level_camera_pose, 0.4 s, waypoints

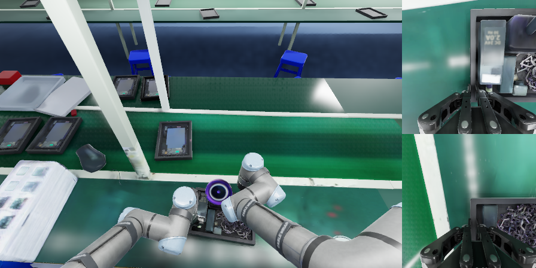R 184 932 389, 0 100 0, -16 0 -99, 15. L -66 930 254, 0 100 0, 99 0 -15, 14. Camera 965, -1 76 64, 100 2 0
R546733347500600500484500401015 L483733313500600500599500485014

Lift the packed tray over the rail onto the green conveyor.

R546728347500600500484500401000 L483727313500600500599500485000
